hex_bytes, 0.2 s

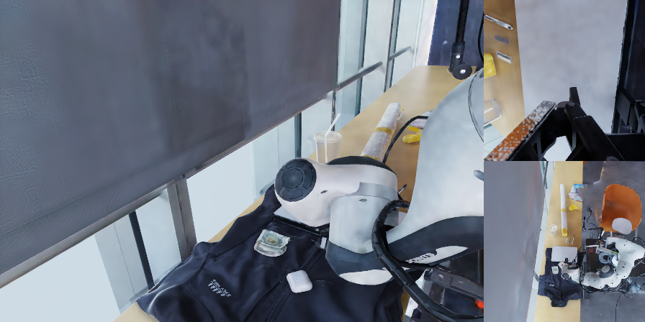R 197 467 612, 40 71 58, -41 70 -58, 41. Camera 514, -3 41 91, 100 7 0

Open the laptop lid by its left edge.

800800800800800800895
